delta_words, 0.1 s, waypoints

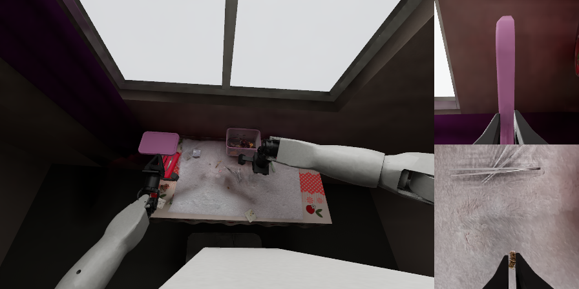R 194 819 284, -11 99 -10, 14 12 98, 6. L -258 731 320, 7 1 100, 0 100 -1, 12. Base. Head 0 62. Camera 878, 1 89 47, 100 -1 0

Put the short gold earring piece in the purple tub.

R left 10 up 30 away 25 tipaway 5 ccw 12 tipleft 1 close 2 L right 1 away 1 tipright 1 close 12 B500500500 E500498
